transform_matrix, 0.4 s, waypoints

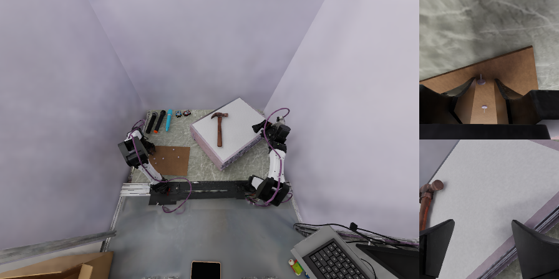R 341 -351 252, 93 15 -33, -4 -85 -52, 87. L 277 440 17, 0 3 -100, 88 -47 -1, 28. Camera -170 18 977, 51 -3 -86, -2 -100 3
right matrix: 0.358 -0.040 0.933 0.341 -0.498 -0.853 0.155 -0.351 0.790 -0.520 -0.326 0.252; gripper: 0.087
left matrix: 0.468 0.883 0.002 0.277 0.883 -0.468 0.028 0.440 0.026 -0.011 -1.000 0.017; gripper: 0.028

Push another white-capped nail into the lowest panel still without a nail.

right matrix: 0.358 -0.039 0.933 0.342 -0.498 -0.853 0.155 -0.351 0.790 -0.520 -0.325 0.252
left matrix: 0.379 0.904 0.197 0.299 0.831 -0.426 0.359 0.458 0.409 0.028 -0.912 0.072
